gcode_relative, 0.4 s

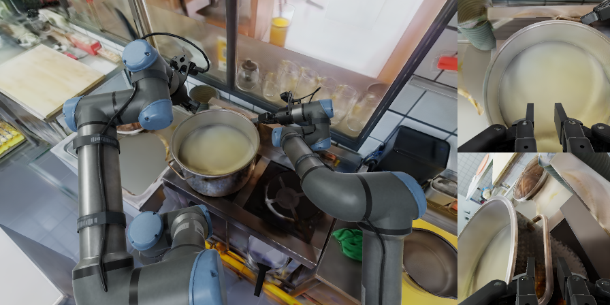R 621 236 203, -26 85 -46, 66 -19 -72, 24. L 369 371 414, 45 0 -89, 0 -100 0, 22. Camera -88 -62 1006, 50 31 -81, 53 -85 0

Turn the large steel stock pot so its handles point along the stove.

T1 G91 G1 X0.1 Y3.6 Z-1.4 A0.0 B0.0 C0.0 S24.4
T2 G91 G1 X0.0 Y0.0 Z0.0 A0.0 B0.0 C0.0 S21.8
